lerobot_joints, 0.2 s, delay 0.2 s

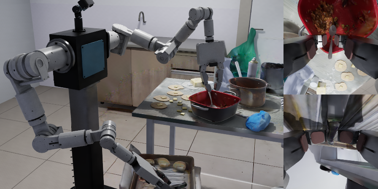R joints 106 -96 67 83 15 -56 -23, 618 -144 -248, 55 47 -69, -65 76 -1, 4. L joints -161 -89 112 -69 -30 124 24, 666 364 125, 17 -9 -98, -81 -58 -9, 38. Torso joints 342. Base. Head 20 57. Camera 1038 -1394 734, -40 85 -34, 90 43 0
{"right_j1.pos": 106.3, "right_j2.pos": -95.8, "right_j3.pos": 67.4, "right_j4.pos": 83.1, "right_j5.pos": 15.3, "right_j6.pos": -56.2, "right_j7.pos": -22.6, "right_grip.pos": 4, "left_j1.pos": -160.5, "left_j2.pos": -89.5, "left_j3.pos": 112.0, "left_j4.pos": -69.1, "left_j5.pos": -29.8, "left_j6.pos": 123.5, "left_j7.pos": 24.2, "left_grip.pos": 37, "t1.pos": 342.3, "forward.pos": 0.0, "left.pos": 0.0, "turn_left.pos": 0.0, "pan.pos": 20.1, "tilt.pos": 57.2}

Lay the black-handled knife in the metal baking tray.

{"right_j1.pos": 106.3, "right_j2.pos": -95.9, "right_j3.pos": 67.5, "right_j4.pos": 83.1, "right_j5.pos": 15.3, "right_j6.pos": -56.2, "right_j7.pos": -22.6, "right_grip.pos": 0, "left_j1.pos": -160.5, "left_j2.pos": -89.5, "left_j3.pos": 112.1, "left_j4.pos": -69.1, "left_j5.pos": -29.8, "left_j6.pos": 123.5, "left_j7.pos": 24.2, "left_grip.pos": 35, "t1.pos": 342.3, "forward.pos": 0.0, "left.pos": 0.0, "turn_left.pos": 0.0, "pan.pos": 20.0, "tilt.pos": 57.1}
